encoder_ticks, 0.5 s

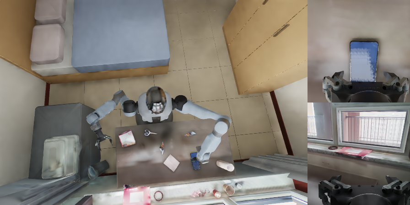R joints -93 71 102 117 27 -29 -74, 303 -458 271, 90 34 -26, 36 -93 2, 103. L joints 118 41 -51 -95 37 -26 22, 512 369 46, 26 2 -96, -6 100 0, 96. Camera 259 -37 1634, -24 2 -97, 10 100 0
994,2859,3205,3382,2353,1714,1207,103,3387,2518,1471,970,2465,1755,2302,96

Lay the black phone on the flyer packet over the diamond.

994,2859,3205,3382,2353,1714,1207,103,3410,2528,1465,987,2467,1763,2292,96
